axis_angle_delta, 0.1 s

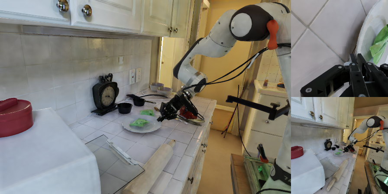R 524 -261 33, 55 46 -70, 55 44 71, 8. Camera 325 624 455, 30 -90 -31, -94 -33 6

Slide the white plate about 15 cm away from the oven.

position: -0.1 -0.6 -0.3; rotation: -0.95 0.04 -0.32 0.9; gripper: 0.0
